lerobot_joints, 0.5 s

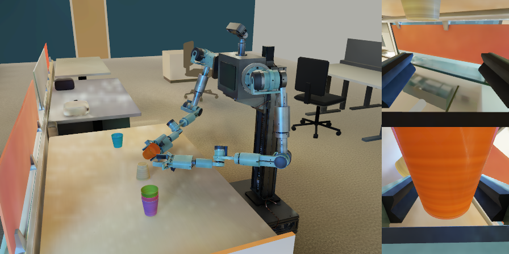R joints 110 -93 -115 -72 -30 -2 -5, 617 14 81, 77 64 -7, 47 -48 74, 62. L joints 90 89 -61 -92 -77 -18 -113, 622 200 131, 90 -44 2, 44 90 -1, 74. Torso joints 610. Base. Head 0 51. Camera 977 1739 884, -32 -88 -34, -94 34 0
{"right_j1.pos": 109.5, "right_j2.pos": -93.1, "right_j3.pos": -114.7, "right_j4.pos": -71.9, "right_j5.pos": -29.6, "right_j6.pos": -2.2, "right_j7.pos": -4.8, "right_grip.pos": 83, "left_j1.pos": 89.6, "left_j2.pos": 89.2, "left_j3.pos": -60.6, "left_j4.pos": -91.5, "left_j5.pos": -76.8, "left_j6.pos": -18.4, "left_j7.pos": -113.0, "left_grip.pos": 98, "t1.pos": 610.4, "forward.pos": 0.0, "left.pos": 0.0, "turn_left.pos": 0.0, "pan.pos": 0.0, "tilt.pos": 51.0}

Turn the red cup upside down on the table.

{"right_j1.pos": 108.0, "right_j2.pos": -95.3, "right_j3.pos": -111.9, "right_j4.pos": -73.8, "right_j5.pos": -54.5, "right_j6.pos": -3.6, "right_j7.pos": -31.0, "right_grip.pos": 78, "left_j1.pos": 89.6, "left_j2.pos": 89.2, "left_j3.pos": -60.6, "left_j4.pos": -91.5, "left_j5.pos": -76.8, "left_j6.pos": -18.4, "left_j7.pos": -113.0, "left_grip.pos": 100, "t1.pos": 610.4, "forward.pos": 0.0, "left.pos": 0.0, "turn_left.pos": 0.0, "pan.pos": 0.0, "tilt.pos": 51.0}
